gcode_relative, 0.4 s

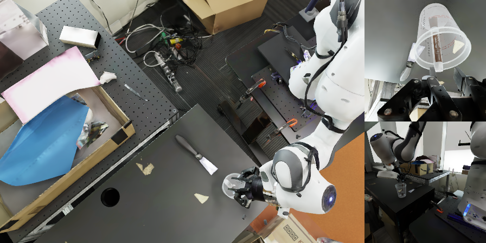R 515 162 143, 35 -41 -85, 81 58 5, 35. Camera 702 112 1131, -16 -23 -96, -83 55 0

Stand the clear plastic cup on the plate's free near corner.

G91 G1 X-22.9 Y-3.1 Z5.7 A12.7 B6.3 C-3.1 S35.1
